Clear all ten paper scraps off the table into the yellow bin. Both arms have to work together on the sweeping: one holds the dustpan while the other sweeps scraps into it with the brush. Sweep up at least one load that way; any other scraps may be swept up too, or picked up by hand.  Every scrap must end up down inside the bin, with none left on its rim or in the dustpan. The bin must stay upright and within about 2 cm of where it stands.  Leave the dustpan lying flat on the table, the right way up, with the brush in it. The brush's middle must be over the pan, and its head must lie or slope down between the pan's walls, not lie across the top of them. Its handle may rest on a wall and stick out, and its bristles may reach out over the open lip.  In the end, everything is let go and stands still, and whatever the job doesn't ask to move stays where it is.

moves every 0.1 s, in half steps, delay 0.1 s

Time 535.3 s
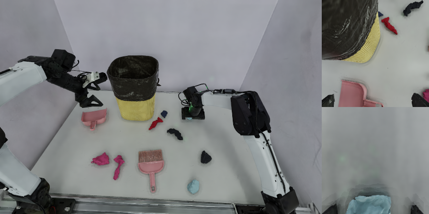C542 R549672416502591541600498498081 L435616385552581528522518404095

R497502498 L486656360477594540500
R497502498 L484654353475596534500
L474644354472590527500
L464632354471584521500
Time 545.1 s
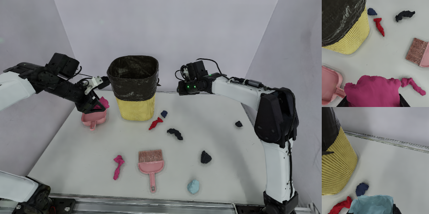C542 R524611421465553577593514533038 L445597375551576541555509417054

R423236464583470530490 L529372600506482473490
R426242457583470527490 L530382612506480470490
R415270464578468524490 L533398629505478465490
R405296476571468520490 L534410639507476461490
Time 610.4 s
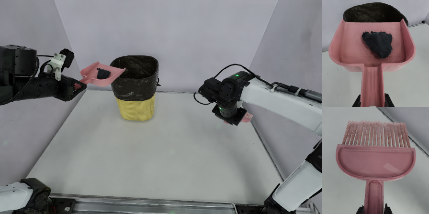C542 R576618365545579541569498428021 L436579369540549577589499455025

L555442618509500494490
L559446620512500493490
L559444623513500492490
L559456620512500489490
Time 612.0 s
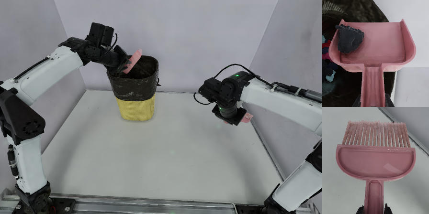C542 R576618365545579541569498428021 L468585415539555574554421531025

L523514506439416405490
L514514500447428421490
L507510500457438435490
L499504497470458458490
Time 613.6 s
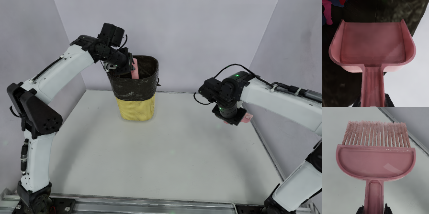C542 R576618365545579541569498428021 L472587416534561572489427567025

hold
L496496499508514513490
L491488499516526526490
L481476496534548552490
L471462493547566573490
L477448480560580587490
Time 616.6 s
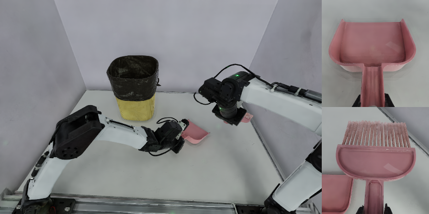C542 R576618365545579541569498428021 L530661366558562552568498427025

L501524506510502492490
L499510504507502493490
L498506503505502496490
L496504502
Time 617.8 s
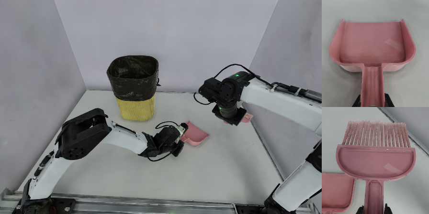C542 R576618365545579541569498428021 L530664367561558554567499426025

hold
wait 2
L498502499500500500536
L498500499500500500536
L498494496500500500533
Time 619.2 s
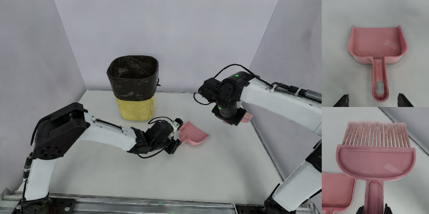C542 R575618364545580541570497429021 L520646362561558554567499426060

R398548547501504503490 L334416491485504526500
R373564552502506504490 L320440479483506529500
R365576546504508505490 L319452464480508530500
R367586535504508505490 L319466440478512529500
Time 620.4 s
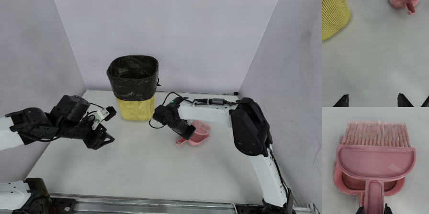C542 R538653373545579541570497429021 L450624343548577542564502423060

R494554505 L464530454480506511500
R494540505 L479522471484504509500
R495530504 L486518478487504505500
R497526501 L487514479489502505500
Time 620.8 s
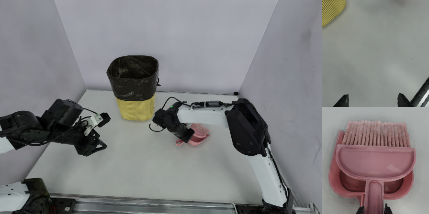C542 R537657374544579542570500429021 L447626340547580538562501422060

R500526500 L488514482489502505500
R500526500 L490512483491502503500
R501526498 L493508488493502503500
R501522498 L497504493
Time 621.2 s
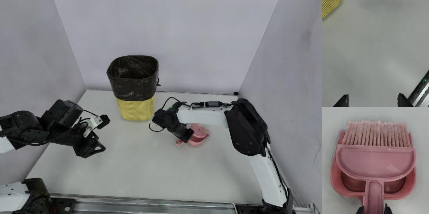C542 R537659374544579542570499428021 L446628338545583533561498421060

R501514498
R500504500
L502496501
L502496501
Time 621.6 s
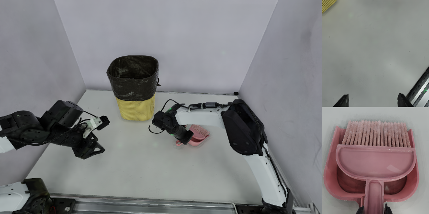C542 R537660374545580541569499428021 L446629337545583533561498421060

L502496501
L502496501
L502496501
L502496501
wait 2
R500498500500500500536
R500498500501500498536
R502498501501500498532
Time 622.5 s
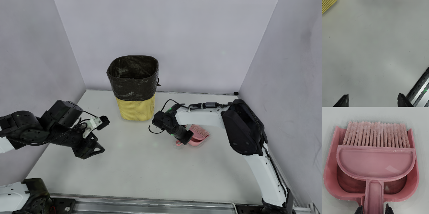C542 R537660374545580541569499428054 L446628337545583533561498421060

hold
R497488498
R493480496
R486456488
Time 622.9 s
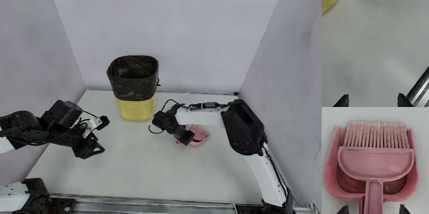C542 R538660373545579541569498427055 L446628337545583533561498421060

R476434486
R470416480
R474410475
R485422473
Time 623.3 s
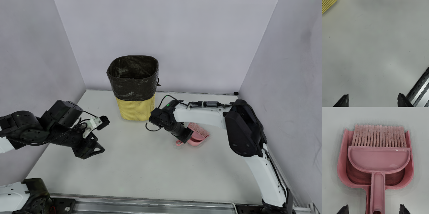C542 R532649371544579542569500428056 L446628337545583533561498421060

R494432474
R501456481
R503472488
R503484492
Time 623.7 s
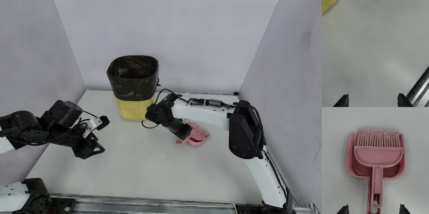C542 R532644369545579542569499428056 L446628337545583533561498421060

R499486494
R497486498
R497486498
R496488499
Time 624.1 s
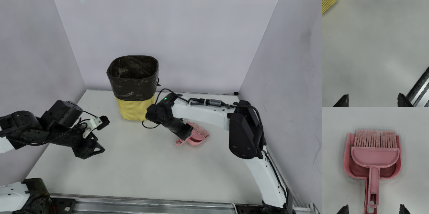C542 R532643369546579541569498427056 L446628337545583533561498421060

R497492498
R497494498
hold
hold
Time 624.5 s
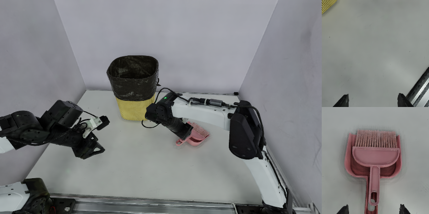C542 R532643369546579541569498428056 L446628337545583533561498421060

hold
hold
hold
hold
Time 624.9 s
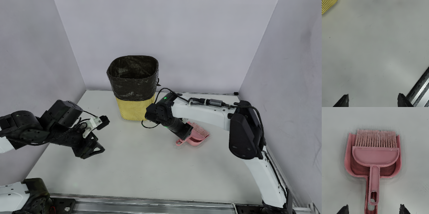C542 R532643369546579541569498428056 L446628337545583533561498421060

hold
hold
hold
hold
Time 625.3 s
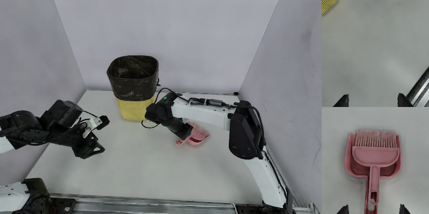C542 R532643369546579541569498428056 L446628337545583533561498421060

hold
hold
hold
hold
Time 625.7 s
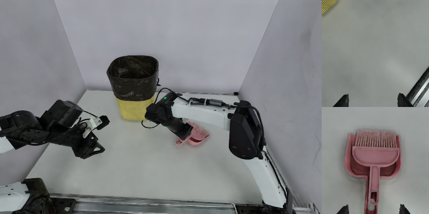C542 R532643369546579541569498428056 L446628337545583533561498421060

done
